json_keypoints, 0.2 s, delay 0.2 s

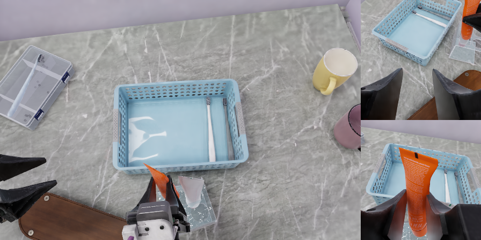R 249 34 187, 100 -3 0, -3 -99 16, 26. L 286 228 223, 43 -88 -21, -90 -44 0, 44. Camera 134 15 743, 38 -6 -92, -14 -99 0
{"right": {"points": [129.5, 37.6, 187.3, 250.1, 56.1, 183.1, 248.7, 11.1, 190.5]}, "left": {"points": [234.6, 333.5, 248.0, 257.3, 214.0, 223.3, 314.6, 241.8, 223.2]}}

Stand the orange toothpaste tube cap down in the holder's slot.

{"right": {"points": [126.9, 37.6, 177.2, 247.1, 43.4, 175.0, 246.5, 23.7, 178.6]}, "left": {"points": [234.4, 333.2, 248.2, 256.7, 213.5, 223.5, 314.7, 241.7, 223.5]}}
